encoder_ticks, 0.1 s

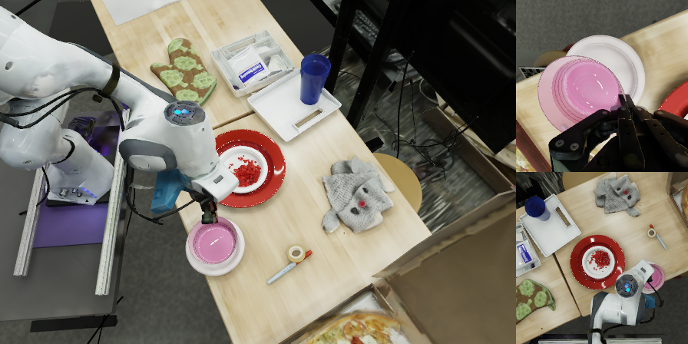R joints -7 -12 -19 -146 -26 140 -6, 408 -232 90, 3 -25 -97, 2 97 -25, 4. Camera 504 -529 915, 3 45 -89, 100 -7 -1
1971,1907,1831,385,1751,3639,1981,4

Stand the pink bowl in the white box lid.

1977,1903,1835,396,1769,3603,1958,0
